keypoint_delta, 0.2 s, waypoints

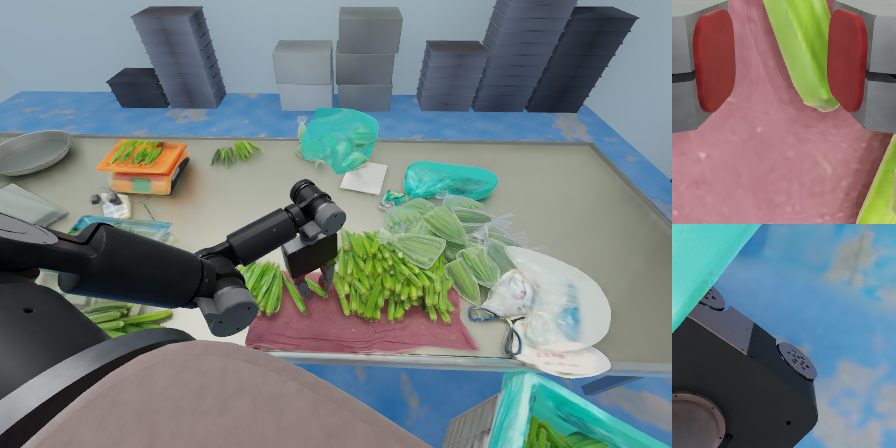R 559 796 -239, 0 100 0, 12 0 -99, 106. L -71 832 463, 0 100 0, 87 0 50, 42. Base. Head 30 48. Camera 862, -1 74 67, 100 1 0

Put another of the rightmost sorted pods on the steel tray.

R500500500501500496499500505 L500500500509500505492500495 B500500500
